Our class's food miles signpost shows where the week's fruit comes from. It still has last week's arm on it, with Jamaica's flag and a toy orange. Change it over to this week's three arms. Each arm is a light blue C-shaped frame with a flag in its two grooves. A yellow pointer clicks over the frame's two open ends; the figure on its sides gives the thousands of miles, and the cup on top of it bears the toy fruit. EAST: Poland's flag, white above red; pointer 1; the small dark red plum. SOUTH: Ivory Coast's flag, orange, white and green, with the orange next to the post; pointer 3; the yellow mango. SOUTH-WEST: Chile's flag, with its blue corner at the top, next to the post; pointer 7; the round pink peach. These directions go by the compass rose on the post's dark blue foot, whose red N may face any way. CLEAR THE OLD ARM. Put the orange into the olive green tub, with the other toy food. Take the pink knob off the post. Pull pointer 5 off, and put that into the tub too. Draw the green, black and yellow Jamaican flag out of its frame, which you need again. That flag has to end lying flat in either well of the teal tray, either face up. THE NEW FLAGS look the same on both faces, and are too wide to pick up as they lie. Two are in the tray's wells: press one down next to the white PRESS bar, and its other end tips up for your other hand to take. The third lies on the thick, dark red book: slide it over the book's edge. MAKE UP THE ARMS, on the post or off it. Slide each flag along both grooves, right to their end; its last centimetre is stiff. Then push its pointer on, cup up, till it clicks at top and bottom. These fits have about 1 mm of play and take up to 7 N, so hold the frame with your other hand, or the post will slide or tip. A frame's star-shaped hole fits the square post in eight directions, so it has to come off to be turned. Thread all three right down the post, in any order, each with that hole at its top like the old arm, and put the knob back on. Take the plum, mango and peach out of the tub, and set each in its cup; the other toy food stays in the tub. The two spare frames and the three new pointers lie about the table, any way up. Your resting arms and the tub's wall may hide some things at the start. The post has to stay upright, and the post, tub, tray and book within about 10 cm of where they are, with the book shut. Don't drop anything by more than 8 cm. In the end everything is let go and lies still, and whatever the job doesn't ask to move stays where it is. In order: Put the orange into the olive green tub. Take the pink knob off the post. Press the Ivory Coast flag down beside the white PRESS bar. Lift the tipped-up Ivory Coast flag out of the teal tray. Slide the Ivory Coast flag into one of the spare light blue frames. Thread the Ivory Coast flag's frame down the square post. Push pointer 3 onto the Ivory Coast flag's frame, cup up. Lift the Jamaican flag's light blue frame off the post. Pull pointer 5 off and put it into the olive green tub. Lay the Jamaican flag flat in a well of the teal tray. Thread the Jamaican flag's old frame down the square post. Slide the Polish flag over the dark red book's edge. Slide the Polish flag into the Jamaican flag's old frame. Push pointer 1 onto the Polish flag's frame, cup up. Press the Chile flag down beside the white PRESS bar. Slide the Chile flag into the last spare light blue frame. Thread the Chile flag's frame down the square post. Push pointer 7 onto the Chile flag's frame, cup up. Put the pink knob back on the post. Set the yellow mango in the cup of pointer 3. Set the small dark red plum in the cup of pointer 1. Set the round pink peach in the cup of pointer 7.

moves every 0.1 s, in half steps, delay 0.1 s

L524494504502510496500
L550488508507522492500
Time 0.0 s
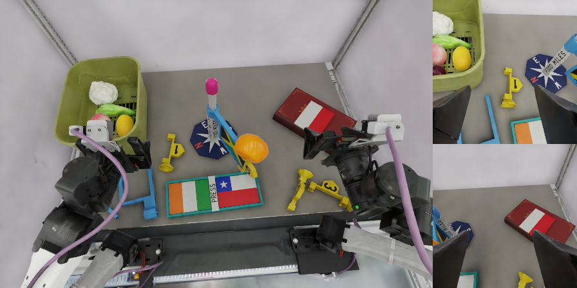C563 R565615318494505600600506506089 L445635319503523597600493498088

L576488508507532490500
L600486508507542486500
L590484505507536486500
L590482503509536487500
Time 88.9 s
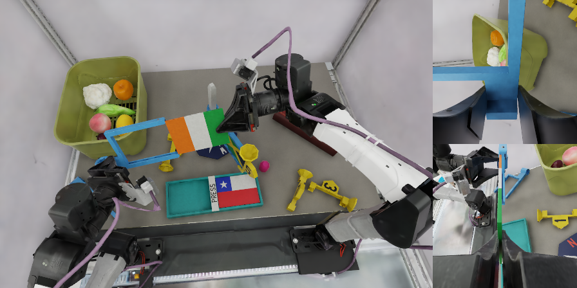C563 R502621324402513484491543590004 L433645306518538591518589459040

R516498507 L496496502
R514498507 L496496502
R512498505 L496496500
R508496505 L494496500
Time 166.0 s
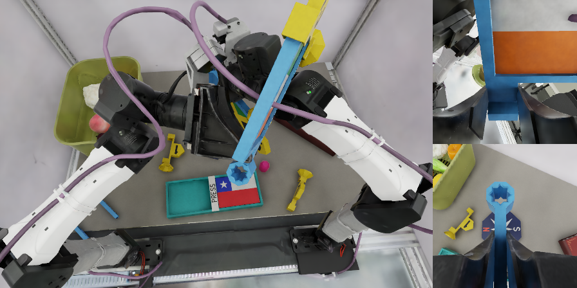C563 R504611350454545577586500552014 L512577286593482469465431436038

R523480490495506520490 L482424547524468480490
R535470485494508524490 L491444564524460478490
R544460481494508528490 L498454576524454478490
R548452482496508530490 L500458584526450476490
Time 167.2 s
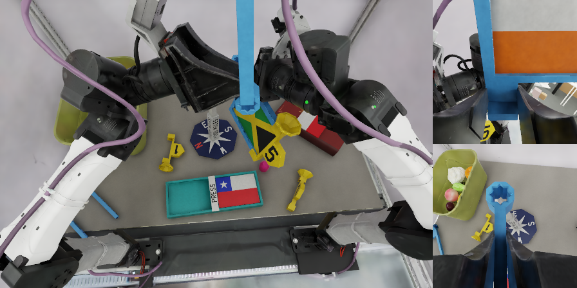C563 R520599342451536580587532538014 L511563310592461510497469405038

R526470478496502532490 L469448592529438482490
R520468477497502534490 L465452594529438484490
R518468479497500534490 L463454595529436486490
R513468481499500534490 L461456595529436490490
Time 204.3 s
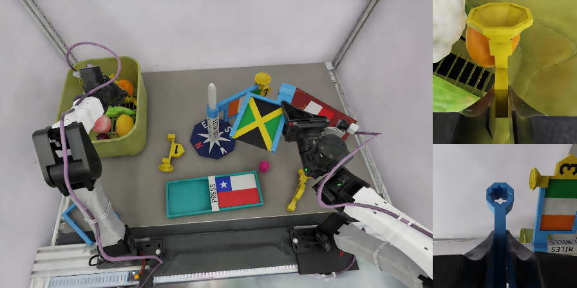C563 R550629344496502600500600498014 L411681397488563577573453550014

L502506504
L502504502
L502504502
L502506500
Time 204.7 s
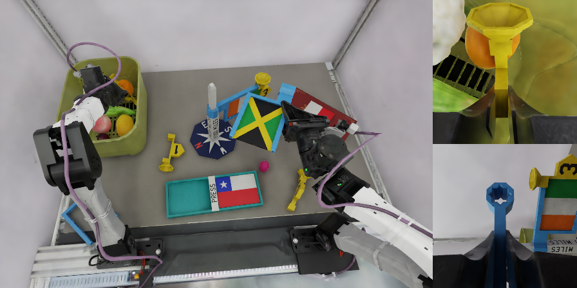C563 R550629344496502600500600498014 L410681398488563577573453550014

L502506500
L502506500
L504504500
L504502500
L504500500
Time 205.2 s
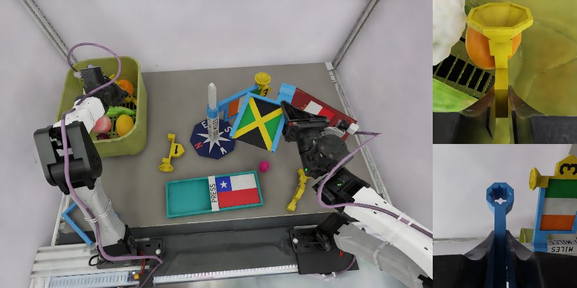C563 R550629344496502600500600498014 L410682398488563577573453550014

hold
hold
hold
hold
hold
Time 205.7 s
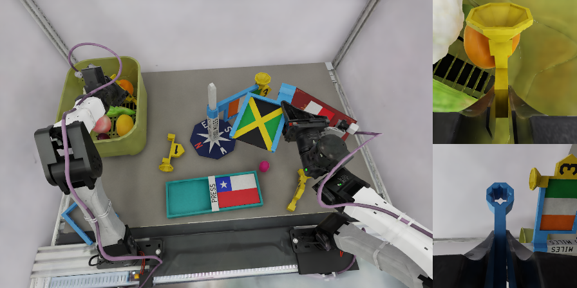C563 R550629344496502600500600498014 L411682398489563577573453550014

hold
L498500500500498500517
L498500500500498500517
L500500500500498500516
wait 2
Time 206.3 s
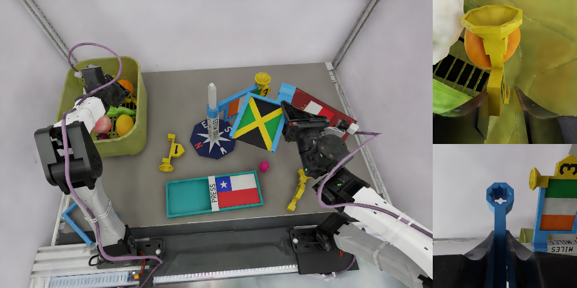C563 R550629344496502600500600498014 L411682398488563577572453550030

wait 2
L501496492
L501492484
L502488470496500500500
L503484458
L504466450
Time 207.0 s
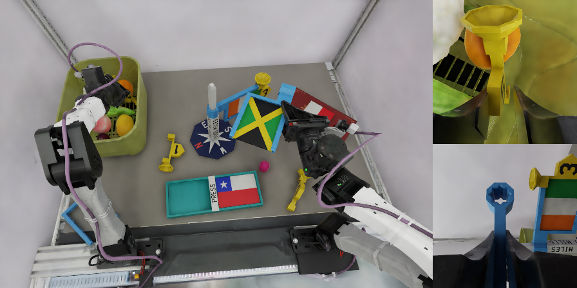C563 R550629344496502600500600498014 L411682397488563576572453551030

L504446450496500498500
R504500502 L505422460500500496500
R504500504498504500490 L507416464504498494500
R503494508498506502490 L512410469509498491500
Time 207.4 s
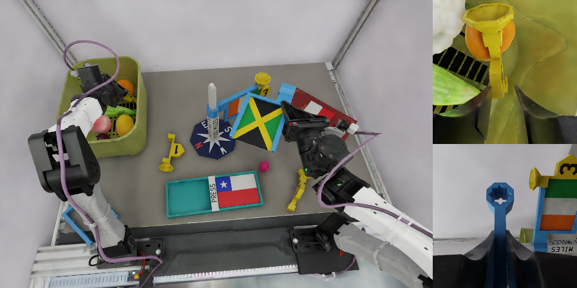C563 R550629344496502600500600498014 L412674394487562577572452550030

R501490514498508502490 L520402471513498487500
R499486518496510502490 L524408474513498485500
R494474522498510504490 L538412469515502481500
R492464525500512504490 L553420464516506479500
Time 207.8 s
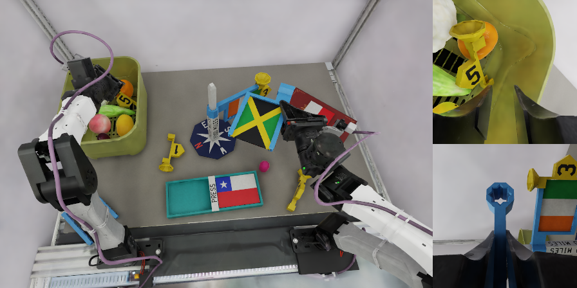C563 R549629345498504600500600496014 L413659393487555583568445547030

R490462527498514504490 L565424459516508477500
R494474522498512504490 L555450466509508481500
R494474522498512504490 L559452466510510479500
R496476522498514504490 L565456465510512477500
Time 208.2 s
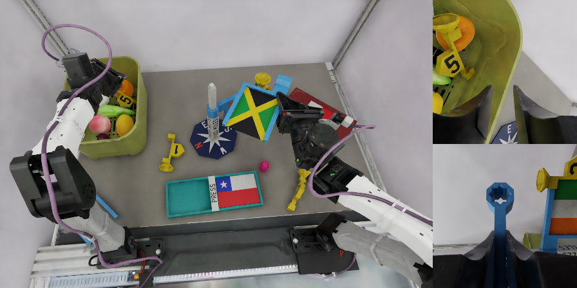C563 R546625348501503600498600497014 L420649390493549587564436541030

R490472527496514504490 L575454458510512475500
R492478521498512502490 L563460465510512479500
R494480522498512502490 L565452463512512479500
R494482522496514502490 L565454459512512477500
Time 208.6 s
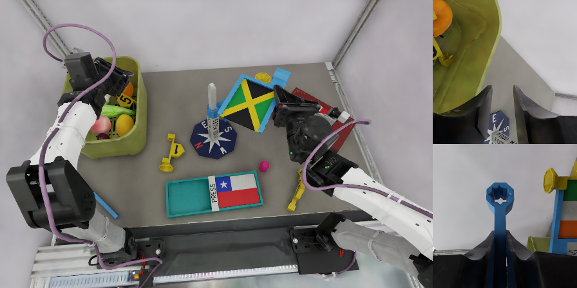C563 R544622351505504600497600496014 L429642386501545589560428535030

R488474525498514504490 L576458452510514473500
R493476519498512504490 L561466460508514479500
R493482519498512502490 L561460458510514479500
R493484519496514502490 L562462455508516477500
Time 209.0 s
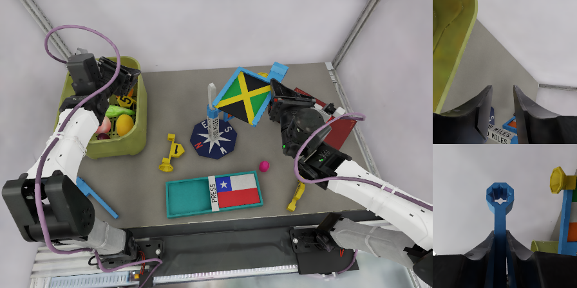C563 R541619354509504600495600497014 L437636382509540591554421529030

R486482525496514502490 L574462443508518473500
R482482525496514502490 L581452438508520471500
R484484525496516502490 L579448436510520471500
R486486525496516500490 L577448434508522471500
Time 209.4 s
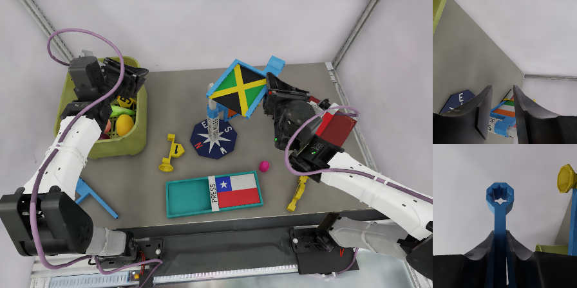C563 R538617358513504599493600497014 L448629375520534592545414522030

R486486523496516500490 L573456431506522470500
R486488523496518500490 L574460429506524472500
R486488523496518500490 L572462427504524472500
R493494516496514500490 L552476446503518480500
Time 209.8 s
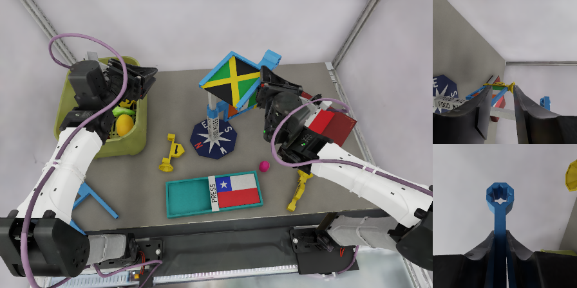C563 R534614361519505598492600497014 L458621366532526591535408514030

R495498516496514498490 L550476444502520478500
R493498516494514498490 L551480440502520478500
R486492521496516498490 L562478428500524476500
R489496515496512498490 L549482439501520482500
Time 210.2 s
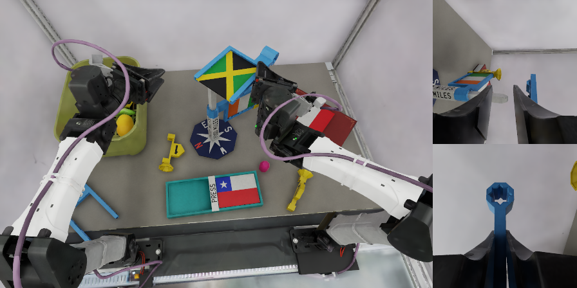C563 R532613363523505597491600497014 L464617360539521589528405511030

R485502513494510496490 L549476437503522482500
R481504511494510496490 L545484437501522482500
R475500512494508496490 L551492434499524482500
R477502510494508496490 L545494441499522484500
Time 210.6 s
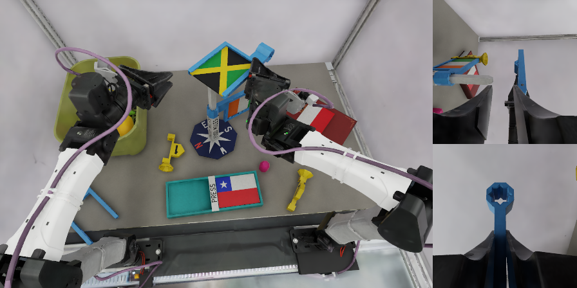C563 R528612365526505596491600497014 L470612353548515586520402506030

R479506506494506496490 L536494449499520488500
R482506505494506496490 L529498456499518490500
R480506502494504494490 L529504460497516492500
R482508503494504494490 L527508462496514494500
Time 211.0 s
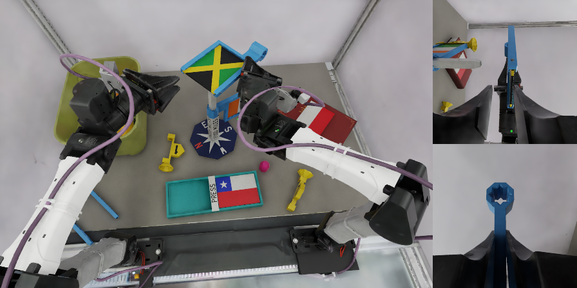C563 R523612366526506596491600496014 L476608346556511582513401504030

R486508501494504494490 L523510466496514494500
R490506501496504494490 L514512471498512496500
R490506501496502494490 L512514475498510496500
R488506501496502496490 L514514473498510498500
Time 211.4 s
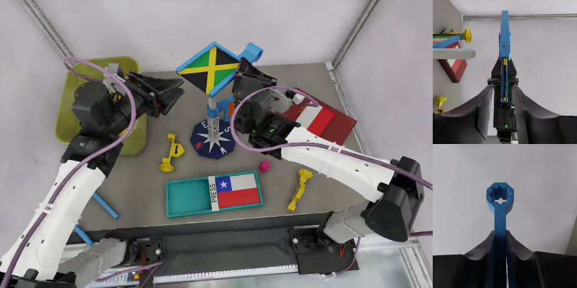C563 R521613365526506596492600496014 L478607344559509580511401503030

R486504501496502496490 L518512471498512498500
R484502501 L516512473498510498500
R490502501496502496490 L510514479498510500500
R498502502496504496490 L505516482496508500500
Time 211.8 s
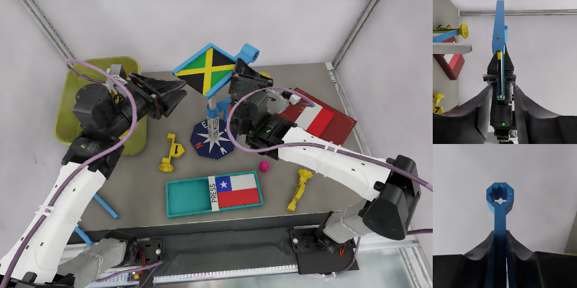C563 R518613365525506597492600496014 L480606342561508579509400503030

R502502502496504496490 L503518484496506500500
R504502502496504496490 L503518486496506500500
R502502502496504496490 L503518486
R502502502496504496490 L503516488
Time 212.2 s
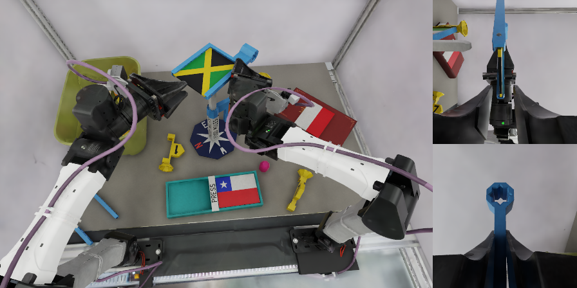C563 R518613365525506597492600495014 L480607341562508578509400503030

R502504502496504496490 L501510492
R502506502 L500504496
R500508500
R500504500
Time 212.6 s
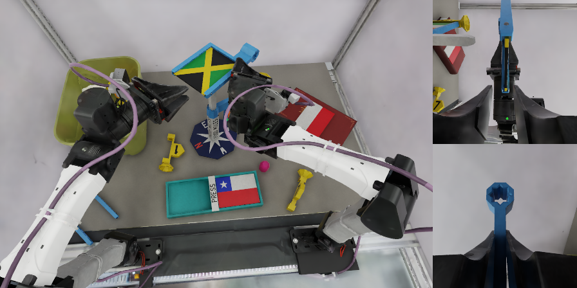C563 R519614366527507596494600494014 L481609339564509576509401504030

hold
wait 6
L503502510
L507502519
L512504525
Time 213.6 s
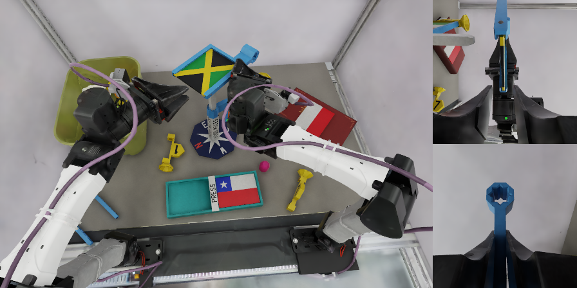C563 R519614365527508596495600494014 L481608339564509576509400504030

L516506533500498498500
L521502536
L526492532
L526486528
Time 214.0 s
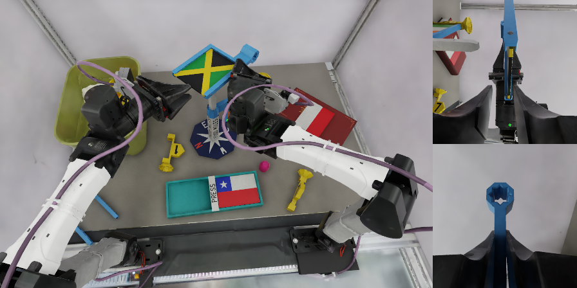C563 R519614365527508596495600494014 L483612343565510576509401506030

L518478521
L514476521
L514476521
L518476523
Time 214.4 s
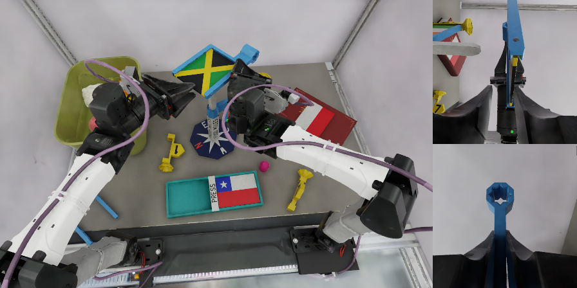C563 R519614365527508596495600494014 L484612345565510576509401506030

L520476524
L518478521
L515478519
L511478515
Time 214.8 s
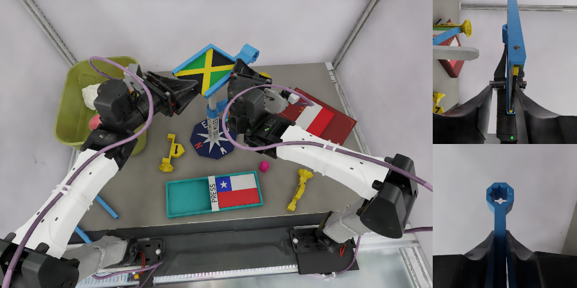C563 R519614365527507596495600494014 L486612347565510576509401505030

L509478511
L507478511
L507478509
L507478509
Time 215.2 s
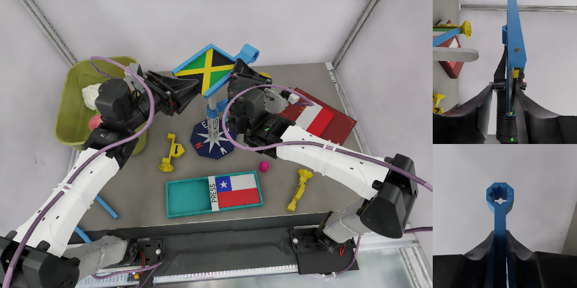C563 R519614365527507596494600494014 L487612348564510576509401505030

L507480509
L504488504
L502498504
hold
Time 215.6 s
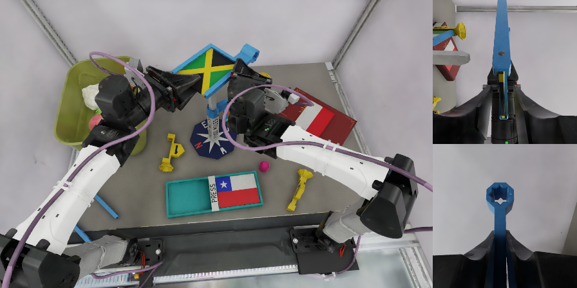C563 R519614365527507596494600494014 L487609349564508577508400503030

hold
L500502500498502500470
L500500498500502500470
L500500498500502500481
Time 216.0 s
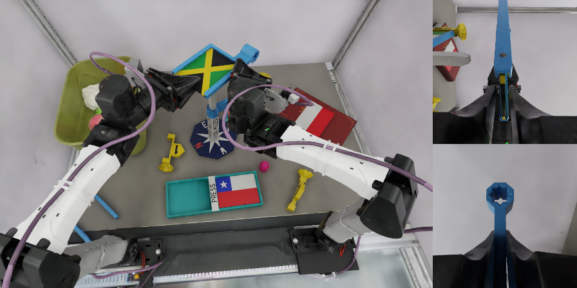C563 R519614365527507596494600494014 L487609349564508577508400504011

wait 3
R510500503500504500490 L496498496
R521500508500508500490 L494494494
R525502508500510498490 L491490489
R529502510500512498490 L489488485500500502497
R523502508500510498490 L485488483
R522502506500508500490 L482490477
R516500505500506500490 L472490466
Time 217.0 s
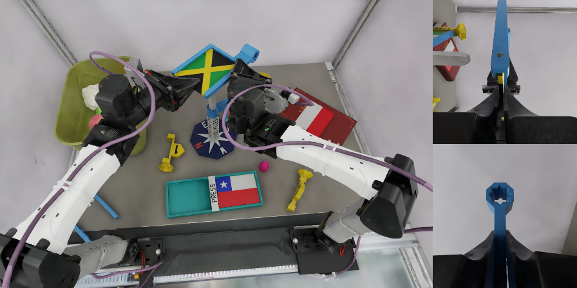C563 R519614365527507596494600494014 L487609349564508577508400504004

R510500503500504500490 L467492455
R504502500500502500490 L458496447500500502497
R498504498498500498490 L454502440
R504506500 L453504438
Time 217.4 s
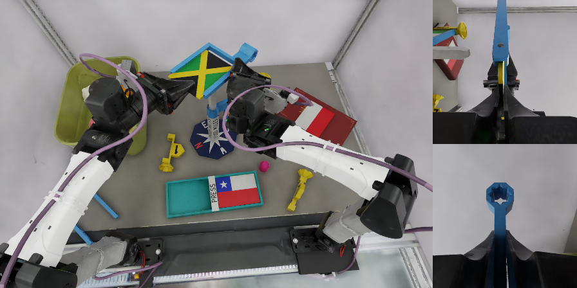C563 R518613365526507596492600495014 L483607343563508578510401503004

R504508500 L454506440
R508510503498502496490 L454508440
R512512503498504494490 L454508440494502500497
R514512505498504494490 L454508440494502500497
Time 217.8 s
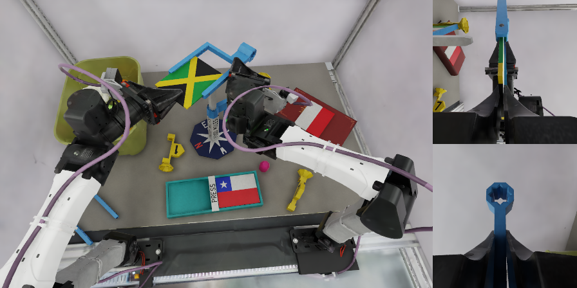C563 R516612364523507597492600495014 L476606336562508578510401502004

R518514505496506494490 L456510439494504500497
R531514512496512494490 L455510434494504498497
R537516515496514494490 L457510433494504498497
R525516510496510494490 L462512441494504498497
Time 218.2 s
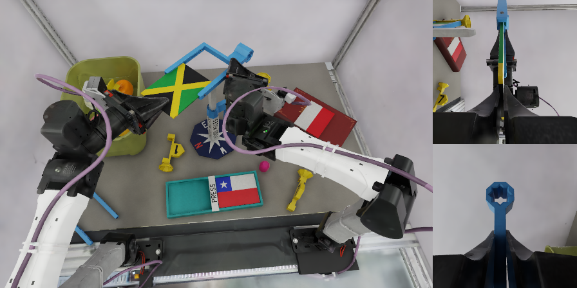C563 R516612364522506597492600496014 L470605330562508578510401502004

R512516501496506494490 L470514450494506498497
R504516498496502494490 L477516456494506498497
R500514496496500494490 L486516467494506498497
R492510495496496496490 L492516469494506498497
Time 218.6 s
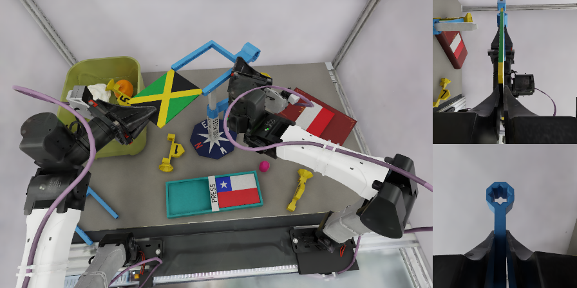C563 R520613366528506596492600496014 L464604323561507579510401502004

R486502495498494496490 L492518473492506497497
R486496495500494500490 L490524477490504499497
R488494497 L488526479490504499497
R490492499 L490526479490504499497
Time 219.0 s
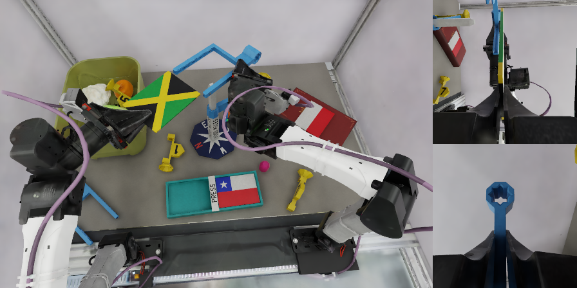C563 R520615366529507596495600494014 L463603320562507578510400501004

R492492499 L488524479492504499497
R492494499 L491524481492504499497
R494492498 L495524486492504499497
R496494498 L501526490492504499497
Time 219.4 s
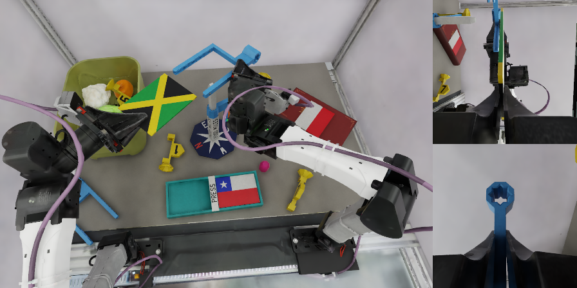C563 R519615366528507596495600494014 L461602318562507578509400501004

R496492498 L501526492492502499497
R498494498 L498526494492502499497
R498494498 L498526494492502499497
R498492498 L498526498492502499497
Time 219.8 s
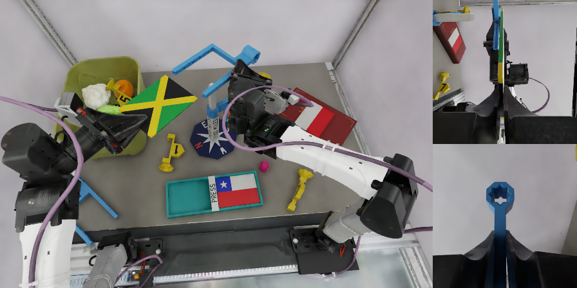C563 R519615366527507596495600494014 L461603317563507577509400502004

R498494498 L500520500494500500497
R500494500 L500512500
R502494500
R502494500
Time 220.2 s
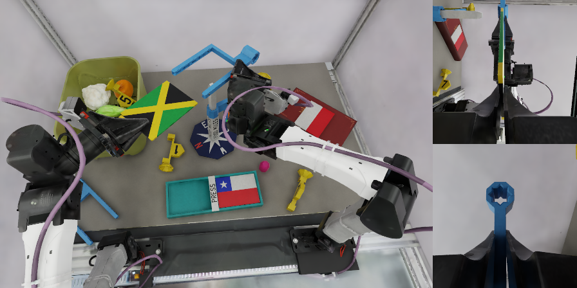C563 R519614365527507596495600494014 L461606317564509577508400505004

R502496500
hold
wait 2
L511524493501512510497
L519550485502522522497
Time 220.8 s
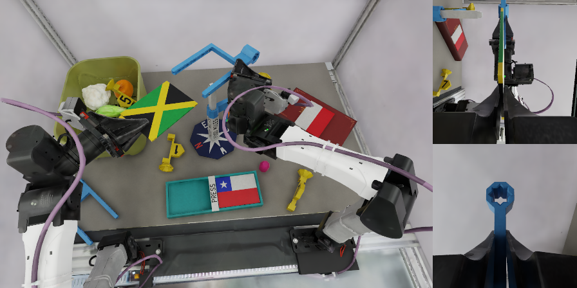C563 R519614365527507596494600494014 L461606317564509577509401505004

L528576478500532526497
L532590474496540526497
L532586476495538520497
L534586472493540517497
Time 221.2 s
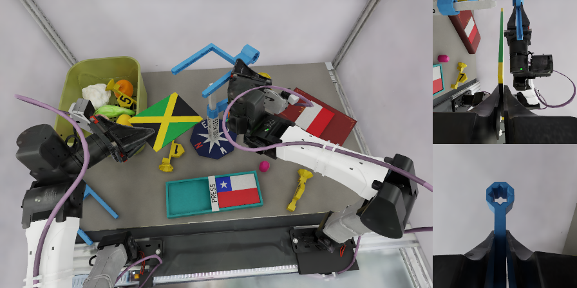C563 R519614365527507596494600494014 L464617315571518568522402502004

L535586465495542516497
L533574462497540512497
L534574454497544510497
L532576448495546508497
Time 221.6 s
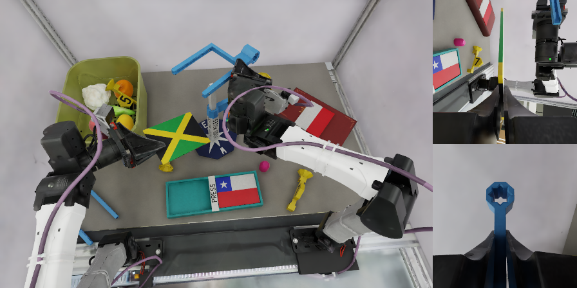C563 R519614365527507596494600494014 L466628313579525557529404502004

L532568448496544506497
L530572444494544502497
L529572438494544500497
L527570438492542497497
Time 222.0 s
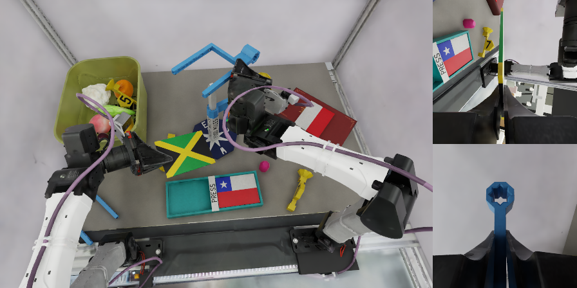C563 R519614365527507596494600494014 L470639308586530542534406499004

L525572438490540495497
L521572437491538491497
L519574435489538491497
L510576443489532491497
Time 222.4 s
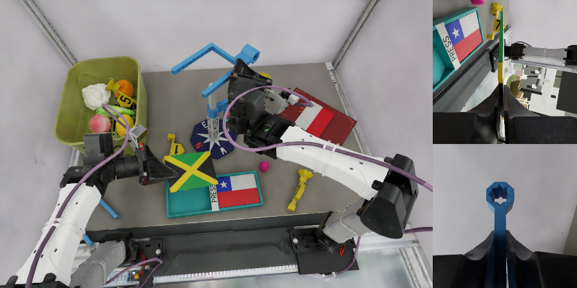C563 R519614365527507596494600495014 L472654301591534524535406498004

L504574452491526491497
L499574458493520489497
L498550468495514490497
L494542479497508490497
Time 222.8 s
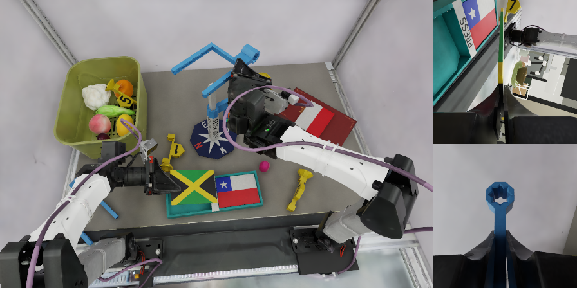C563 R519614365527507596494600495014 L472667296592536514536407499004

L486534493497502490497
L484536497495498490497
L486532497493498489497
L490522497497498490497
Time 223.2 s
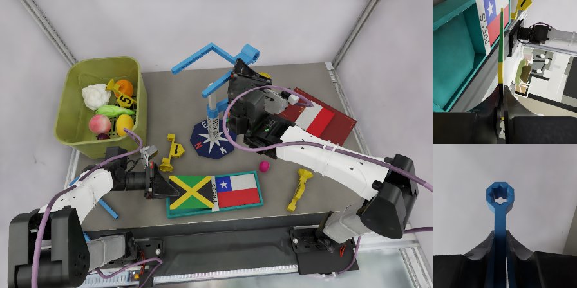C563 R519614365527507596494600495014 L469676296592537512537407502004

L496510500499500490497
L498506500499500492497
L498504502499500492497
L498504504499498492497
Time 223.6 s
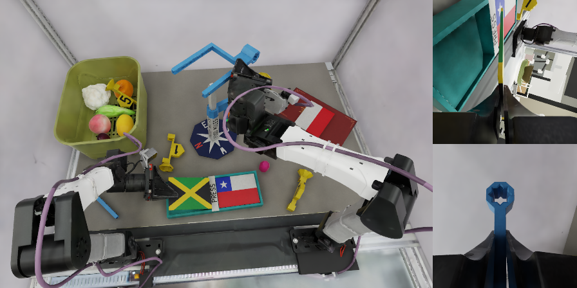C563 R519614365527507596494600495014 L467680296592537513537407501004

L496506504498498494497
L498502504498498494497
L498502502498498494497
L498504502496498494497
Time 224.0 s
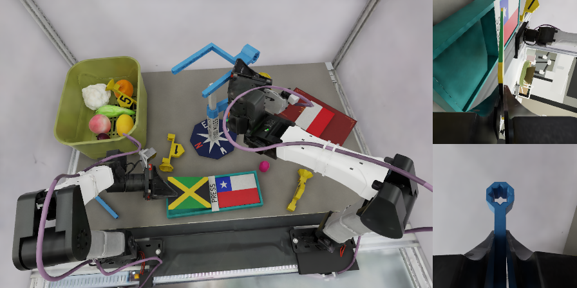C563 R519614365527507596494600495014 L467681297592537514537407499004

L498500500496498494497
L500498498494500494497
L502494496494500494497
L502492496494500494497
